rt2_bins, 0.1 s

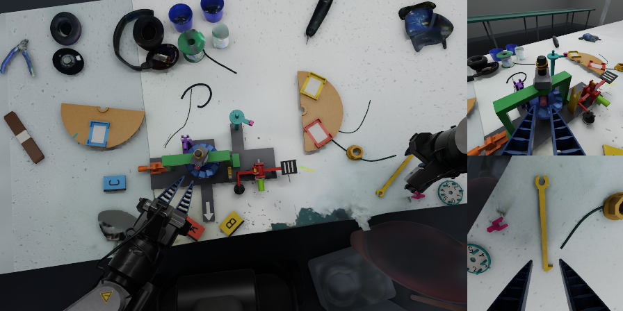R 319 -525 53, 0 -1 -100, 75 67 -1, 38. L 312 43 126, 80 -52 -30, -55 -84 -1, 19. Camera 241 -57 859, 17 -2 -99, -11 -99 0

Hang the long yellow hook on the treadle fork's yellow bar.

0 127 128 125 128 130 128 213 128 128 128 128 128 128 209
